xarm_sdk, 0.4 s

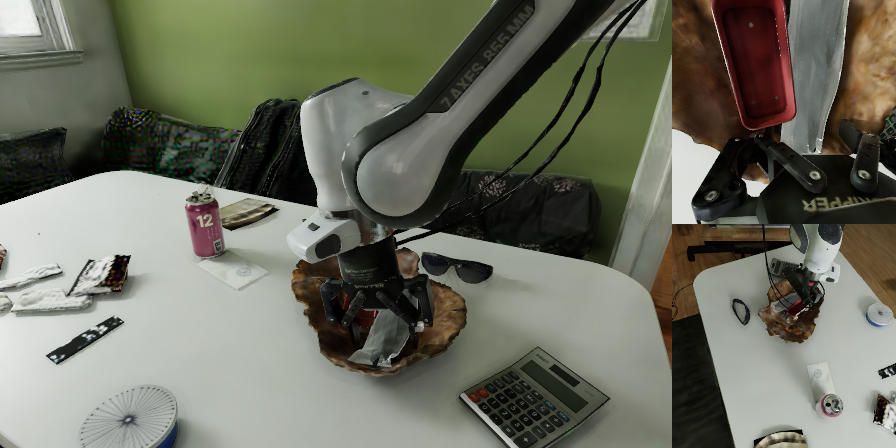R 555 227 33, -18 -12 -98, -83 -52 21, 80. Camera 250 567 430, 70 -58 -43, -64 -76 -1
arm.set_servo_cartesian([554.7, 227.4, 32.5, 167.9, -0.2, -58.0])
arm.set_gripper_position(772)

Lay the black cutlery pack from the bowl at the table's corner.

arm.set_servo_cartesian([553.6, 226.7, 31.2, 167.9, -0.2, -58.1])
arm.set_gripper_position(387)
